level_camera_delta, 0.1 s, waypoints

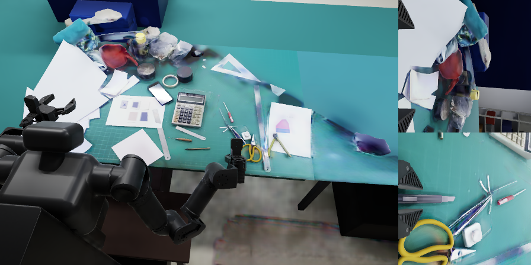R 169 1238 661, 0 76 65, 100 0 -1, 30. L -636 1057 895, 25 28 93, 97 -3 -26, 108. Camera 1257, 0 84 55, 100 0 0

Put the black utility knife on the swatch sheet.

R501501502500500500470
